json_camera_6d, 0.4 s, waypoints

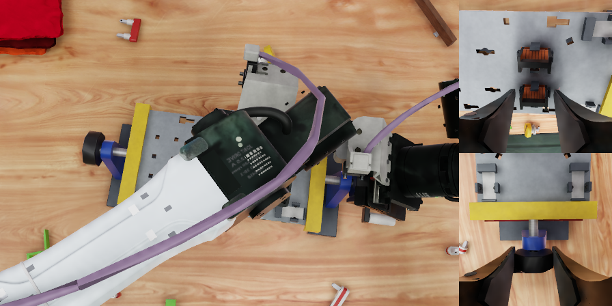R 163 37 648, -70 7 71, 13 -97 23, 44. L 21 32 639, 0 -12 99, 99 14 1, 46. Camera 755, 0 -24 -97
{"right": {"position": [0.163, 0.037, 0.648], "rotation": [-0.704, -0.252, -0.664, 0.132, -0.965, 0.227], "gripper": 0.044}, "left": {"position": [0.021, 0.032, 0.639], "rotation": [0.142, -0.982, -0.124, 0.990, 0.141, 0.015], "gripper": 0.046}}

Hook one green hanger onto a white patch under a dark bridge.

{"right": {"position": [0.163, 0.037, 0.648], "rotation": [-0.704, -0.254, -0.663, 0.134, -0.965, 0.227], "gripper": 0.000}, "left": {"position": [0.015, 0.017, 0.574], "rotation": [0.135, -0.983, -0.128, 0.991, 0.136, -0.004], "gripper": 0.046}}
